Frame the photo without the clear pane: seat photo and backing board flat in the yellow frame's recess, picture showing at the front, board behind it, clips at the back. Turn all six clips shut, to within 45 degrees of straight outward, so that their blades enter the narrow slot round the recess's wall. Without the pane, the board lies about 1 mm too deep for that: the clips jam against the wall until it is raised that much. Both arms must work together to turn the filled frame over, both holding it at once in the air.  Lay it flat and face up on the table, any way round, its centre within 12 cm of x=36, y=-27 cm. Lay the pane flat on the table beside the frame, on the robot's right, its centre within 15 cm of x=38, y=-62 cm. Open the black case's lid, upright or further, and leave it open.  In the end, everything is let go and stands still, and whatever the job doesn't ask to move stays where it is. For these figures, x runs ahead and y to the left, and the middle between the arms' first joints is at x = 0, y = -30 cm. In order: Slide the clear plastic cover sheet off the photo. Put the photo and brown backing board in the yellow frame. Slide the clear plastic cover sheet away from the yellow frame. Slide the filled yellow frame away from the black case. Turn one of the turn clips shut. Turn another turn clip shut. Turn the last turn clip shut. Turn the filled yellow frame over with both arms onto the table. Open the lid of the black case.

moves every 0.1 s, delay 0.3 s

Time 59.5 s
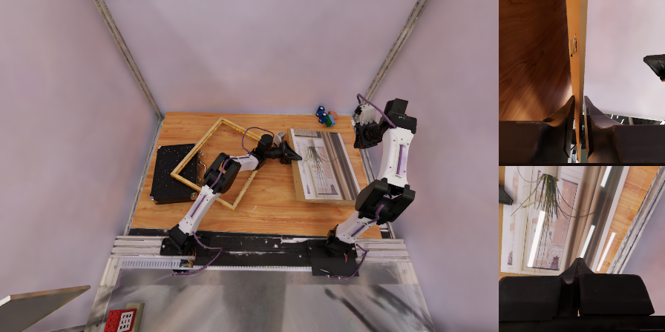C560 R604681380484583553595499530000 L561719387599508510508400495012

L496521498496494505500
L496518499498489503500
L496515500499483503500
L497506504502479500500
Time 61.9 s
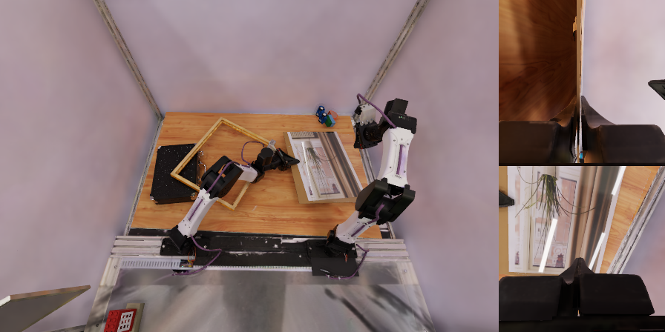C560 R604681380484583553595499530000 L559724388588512546516401496004

L501496499
L501496499
L501496499
L501497499
L501497499
L501498499
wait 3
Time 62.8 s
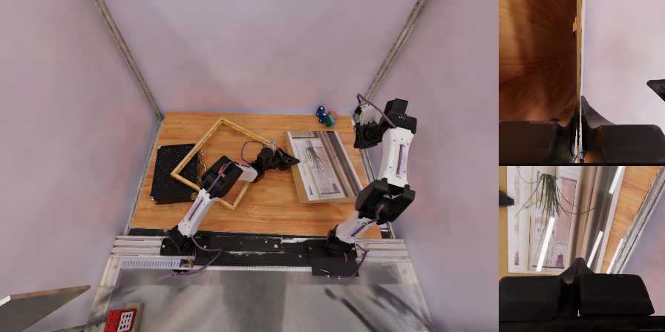C560 R604681380484583553595499530000 L559724388588512546516401496004

hold
hold
hold
hold
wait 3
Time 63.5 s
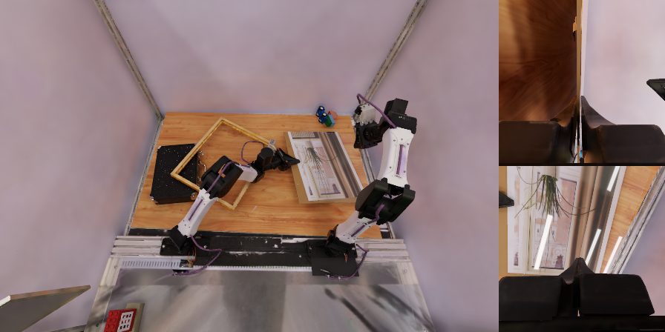C560 R604681380484583553595499530000 L559724388588512545515401496004

L485497501
L471494501499501501498
L467494501
L460493503499502502498
L456494504499502503498
L462500500499502504498
L462498497500504505498
L462495496501505506498
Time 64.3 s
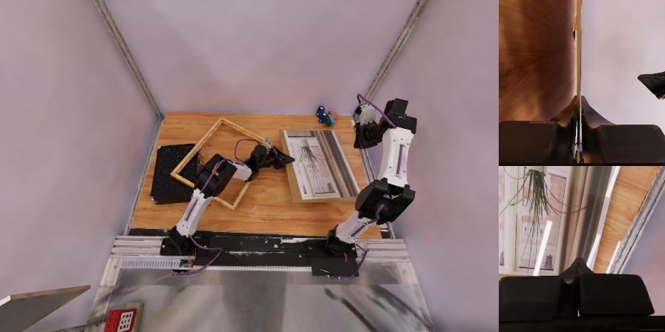C560 R604681380484583553595499530000 L550720388589512544515401498004

L466499494500505507498
L462500493499506508498
L459502495499505509498
L463508493497505509498
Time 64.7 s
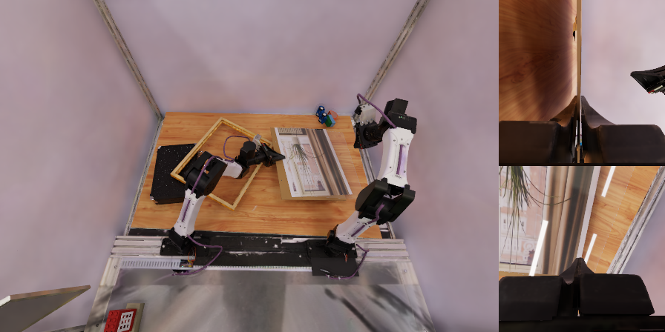C560 R604681380484583553595499530000 L539715389589514543517401497004

L460510493496505509498
L459511492496505510498
L464515490495506509498
L460514489494506509498
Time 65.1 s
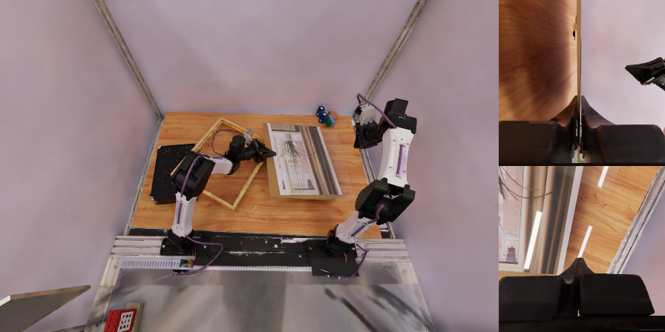C560 R604681380484583553595499530000 L528709390590515542520402494004

L458514489494506509498
L463517487493506508498
L460518487493506507498
L459519486493506507498
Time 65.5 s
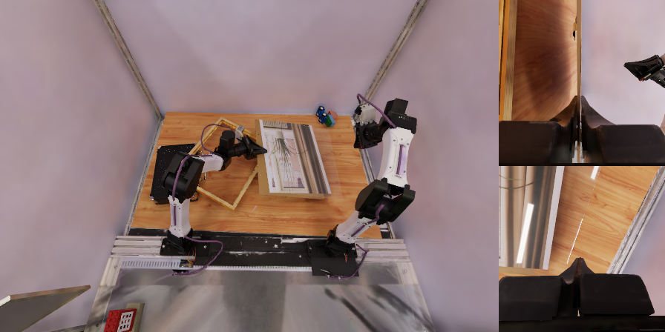C560 R604681380484583553595499530000 L517706391589519541524403492004

L464522484492507506498
L462517483491508508498
L462511482491509509498
L472511481490509508498
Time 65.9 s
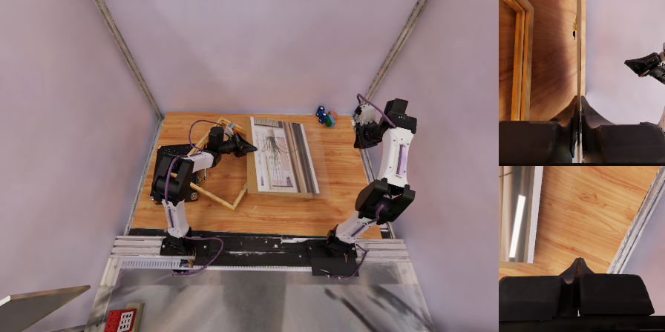C560 R604681380484583553595499530000 L505703392589521541528404490004

L483494481491512511498
L495480480493514515498
L499470477494516520498
L499468472493517522498
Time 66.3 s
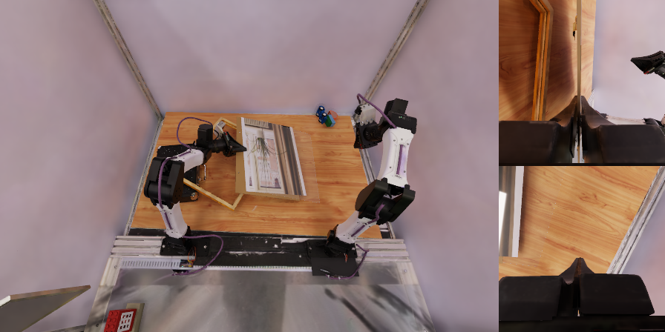C560 R604681380484583553595499530000 L494702392587528540534406491004

L498478466491516525498
L495491463488515527498
L491505460486515529498
L488514460484516529498
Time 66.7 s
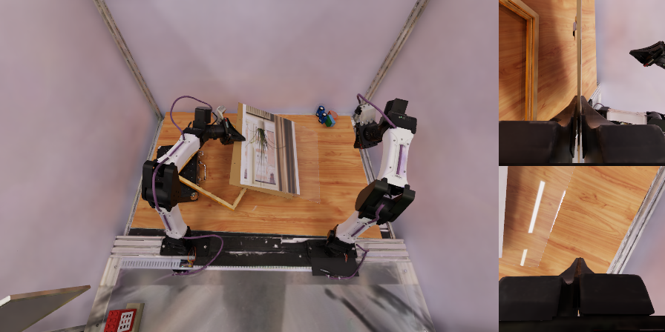C560 R604681380484583553595499530000 L494684393587536535544413479004

L484523460483518529498
L480529457482519528498
L478533453482518527498
L479534452482516525498
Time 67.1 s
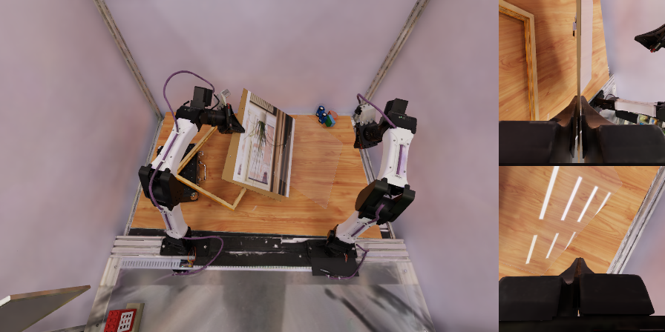C560 R604681380484583553595499530000 L494667388582549531557426466004

L481535455483514523498
L486538465482511519498
L492541473483507518498
L497543477483505517498
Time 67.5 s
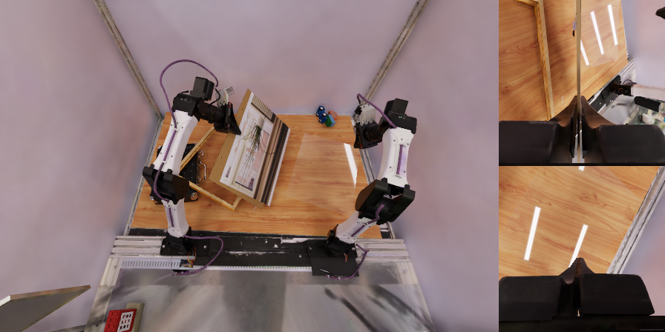C560 R604681380484583553595499530000 L489664380575562524565438457004

L501542480484504516498
L501539480485503516498
L500538481485502515498
L498537481485501515498
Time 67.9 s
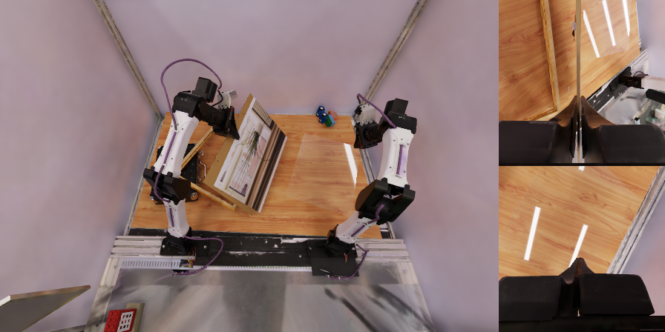C560 R604681380484583553595499530000 L489665375569569521569445454004

L498536481485501515498
L496534482485501514498
L493533484485501512498
L491532485484501511498
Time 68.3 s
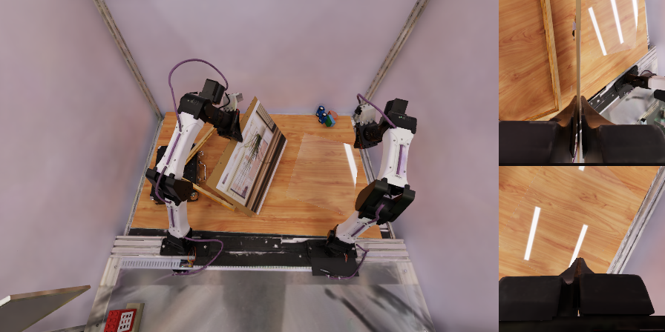C560 R604681380484583553595499530000 L491666374566572522572450452004

L490531486484501510498
L491531486484501510498
L491531485484501510498
L491530486485501509498
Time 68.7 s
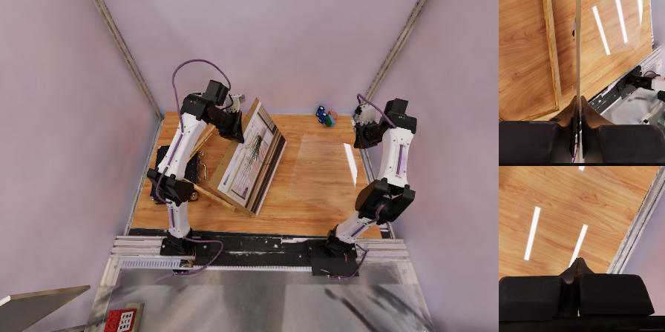C560 R604681380484583553595499530000 L492667373564574522573452452004

L493527487486501508498
L494520488489501507498
L494513487491501505498
L495507489494501503498
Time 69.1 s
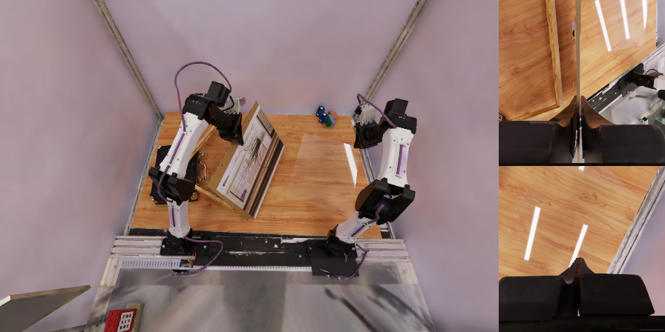C560 R604681380484583553595499530000 L492670372561577519575452454004

L497502491497502501498
L498500494
L499498496
L500496498
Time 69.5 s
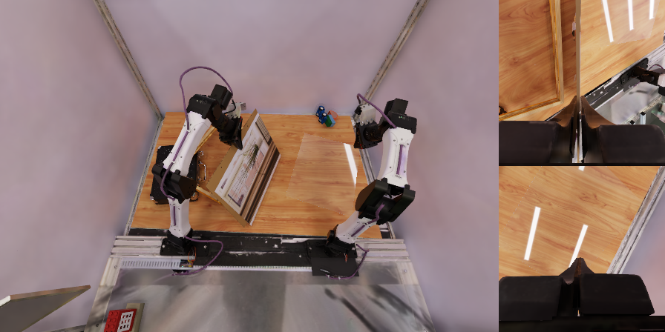C560 R604681380484583553595499530000 L490674370557581512577452458004

L501495499
L501495499
L501495499
L501495499
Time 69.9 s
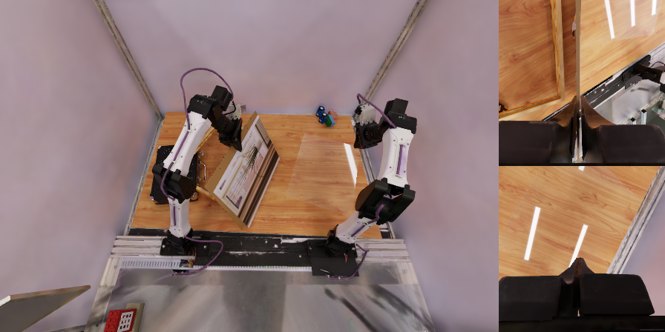C560 R604681380484583553595499530000 L490675369556582510577452458004

L501496499
L501496499
L501496499
L501496499
R489509512499507507500 L502498499
R478518523498513514500 L502500499
R467527533497519520500 L503504499
R460534539495522523500 L505506501
R457536542494525526500 L506506503501499500514
R456534542494526526500 L506503504502499499512
R454531540494526527500 L514500501506498502510
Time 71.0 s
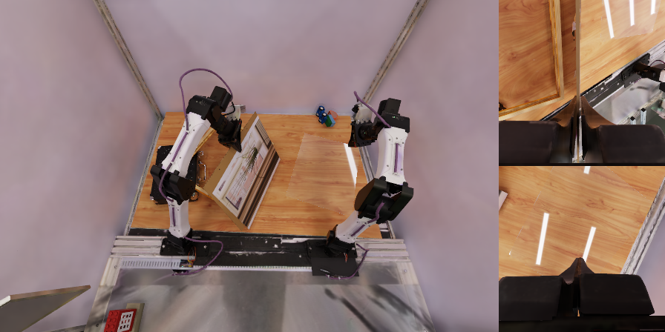C560 R598684384481583553597509521000 L489675368556582510577452458004

R453530538494526527500 L520499497509497506500
R451529536493526528500 L525500494513495508500
R450529534493525528500 L524502496515493510500
R448528532492525528500 L517504502517489510500
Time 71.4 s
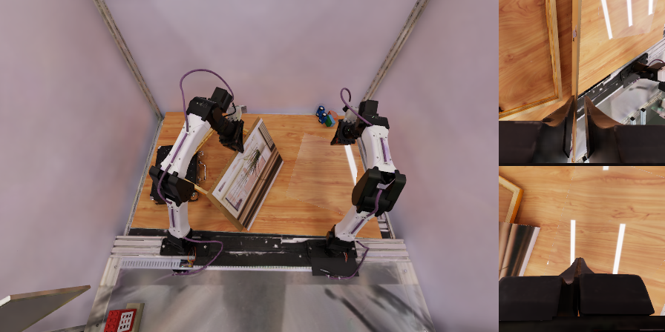C560 R585694394475581552595531498000 L492674366558581511576451456013

R448528530491524527500 L514504510519487509500
R447527527490524527500 L513506513520486508500
R447527525489524527500 L513505515520487506500
R447527521488523528500 L513504516521487505500
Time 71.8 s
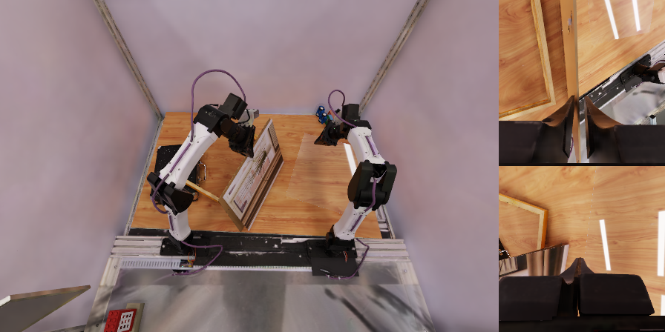C560 R573701401468579552585549478000 L500672359556581518576458450014

R447526520488523528500 L514503517522487504500
R463518516491517521500 L514503517522487504500
R479510512495512514500 L515502517523487503500
R492503510498507508500 L515502518523487502500
